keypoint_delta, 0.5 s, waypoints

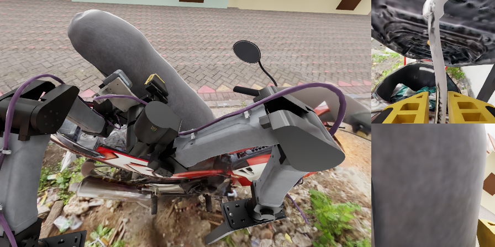R -97 239 359, -18 -17 97, 79 -61 5, 77. L -94 458 455, 100 2 6, 6 -20 -98, 13. Camera 561, 8 71 70, 99 -11 0

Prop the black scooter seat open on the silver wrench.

R500504501509503501492499499 L494505504500505519500500494
